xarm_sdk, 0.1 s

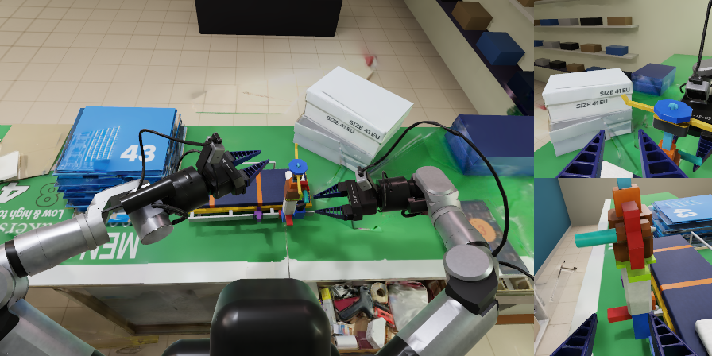R 431 -186 204, 2 98 -19, 100 -3 -9, 47. L 463 -29 364, 52 -85 1, -85 -52 -1, 31. Camera -5 -1 922, 59 -6 -81, -4 -100 4
right.set_servo_cartesian([431.1, -186.1, 203.9, -155.0, -78.0, 63.6])
right.set_gripper_position(383)
left.set_servo_cartesian([462.9, -28.6, 364.2, -32.3, -89.5, 153.5])
left.set_gripper_position(256)

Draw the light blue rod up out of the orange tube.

right.set_servo_cartesian([439.6, -170.5, 200.7, -177.7, -77.5, 87.9])
right.set_gripper_position(388)
left.set_servo_cartesian([458.9, -37.0, 353.1, -4.7, -84.5, 120.0])
left.set_gripper_position(230)
